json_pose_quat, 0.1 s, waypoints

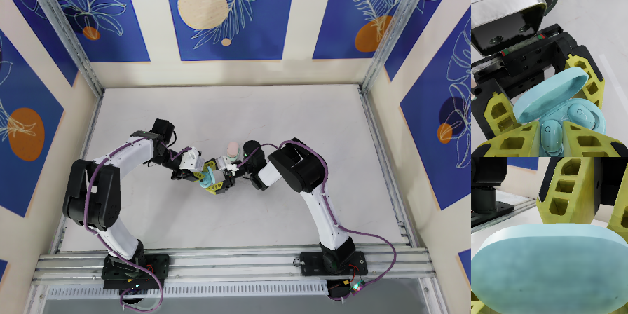R 264 95 77, -33 94 -2, 93 33 18, 58. L 273 101 111, -9 -78 -63, -97 22 -13, 14. Camera -179 -9 961, 52 0 -86, -2 -100 -1
{"right": {"position": [0.264, 0.095, 0.077], "rotation": [0.532, -0.358, -0.619, -0.454], "gripper": 0.058}, "left": {"position": [0.273, 0.101, 0.111], "rotation": [0.297, 0.539, -0.722, 0.315], "gripper": 0.014}}

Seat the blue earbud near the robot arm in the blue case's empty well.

{"right": {"position": [0.264, 0.096, 0.079], "rotation": [0.528, -0.353, -0.619, -0.461], "gripper": 0.018}, "left": {"position": [0.273, 0.101, 0.114], "rotation": [0.264, 0.587, -0.688, 0.337], "gripper": 0.010}}
